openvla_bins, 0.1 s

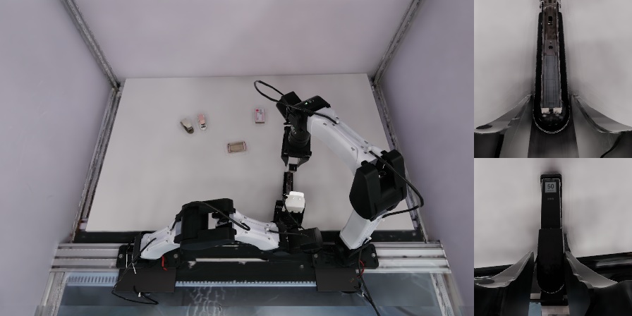R 181 9 918, 5 37 93, 99 11 -10, 27. L 173 159 977, 14 -68 72, 99 9 -11, 38. Camera 957, -3 -49 -87

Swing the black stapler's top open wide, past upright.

129 122 133 131 128 127 64 129 128 129 129 128 128 0
